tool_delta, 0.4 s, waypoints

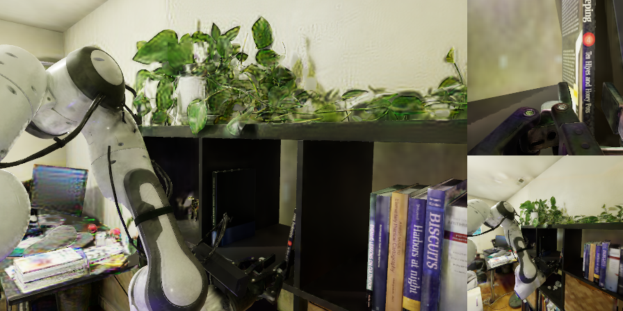R 102 295 704, 73 -24 63, 68 20 -71, 30. Camera 346, 0 7 100, 100 -1 0

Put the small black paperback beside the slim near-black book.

R482503537498502498501
